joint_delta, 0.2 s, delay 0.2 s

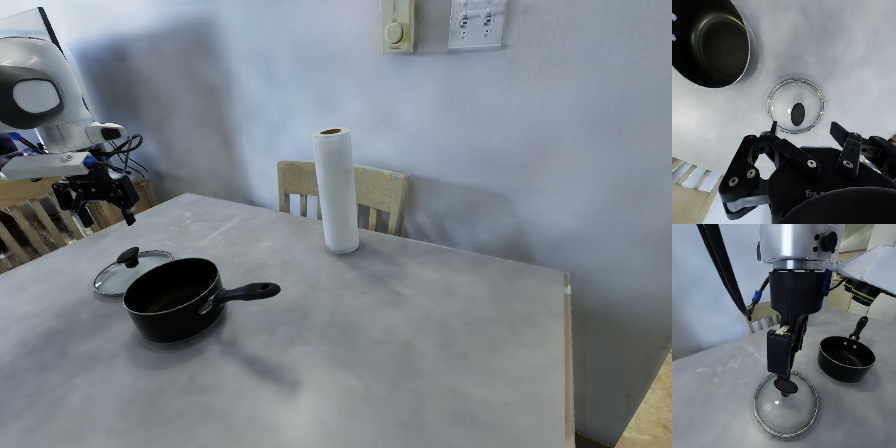R joints 28 25 -2 -110 3 137 -7, 566 281 141, 1 2 -100, -50 87 1, 88. Camera 283 -466 435, 75 47 -47, 50 -86 -8

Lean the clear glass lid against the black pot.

R513532496551487468520500
